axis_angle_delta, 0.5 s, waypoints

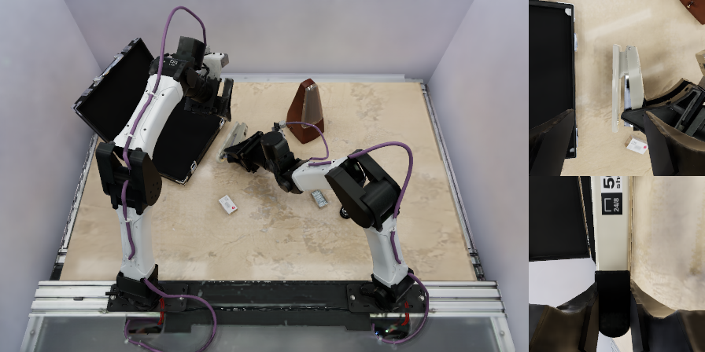R 400 104 77, 64 66 -39, -19 -36 -91, 25. L 465 143 176, 39 -33 -86, -35 -92 20, 72. Camera -157 6 955, 48 0 -88, 0 -100 0

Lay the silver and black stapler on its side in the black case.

right position: 0.2 1.1 2.2; rotation: 0.72 -0.67 0.18 5.9; gripper: 0.0
left position: -0.8 -2.3 -3.1; rotation: -0.67 0.74 -0.04 7.9; gripper: 7.2
